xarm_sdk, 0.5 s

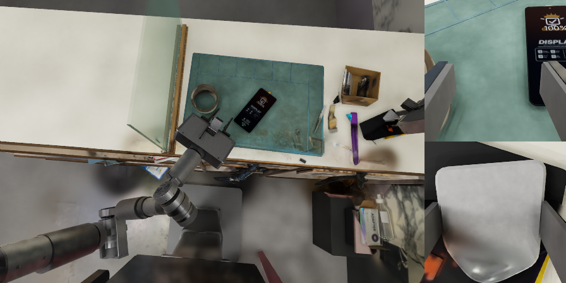R 524 -634 273, 12 12 -99, 70 -71 0, 44. L 459 -43 347, 78 -41 -47, -51 -86 -8, 40. Camera 250 -24 997, 20 1 -98, 8 -100 0
right.set_servo_cartesian([523.8, -634.2, 273.2, 179.9, -9.8, 44.6])
right.set_gripper_position(472)
left.set_servo_cartesian([459.2, -42.9, 346.8, -170.3, -61.3, -39.1])
left.set_gripper_position(426)

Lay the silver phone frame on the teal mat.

right.set_servo_cartesian([524.0, -634.0, 273.2, 179.9, -9.7, 44.6])
right.set_gripper_position(0)
left.set_servo_cartesian([353.6, -67.2, 329.2, -179.2, -79.7, -56.0])
left.set_gripper_position(430)
